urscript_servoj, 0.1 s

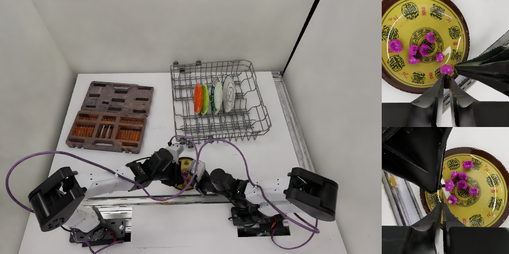R joints 61 67 5 37 1 0, 145 -53 49, 45 78 -43, 87 -50 0, 2. L joints -58 86 39 0 7 -35, 154 -17 63, 26 -64 -73, -50 -73 46, 10. Camera -166 -9 984, 52 -7 -85, -10 -99 2
servoj([1.0569, 1.1770, 0.0878, 0.6409, 0.0088, 0.0069]) # right
rq_move(248) # right
servoj([-1.0140, 1.4994, 0.6782, -0.0012, 0.1213, -0.6170]) # left
rq_move(224) # left

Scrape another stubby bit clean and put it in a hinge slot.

servoj([1.0544, 1.2417, 0.1132, 0.7141, 0.0074, 0.0054]) # right
rq_move(255) # right
rq_move(255) # left
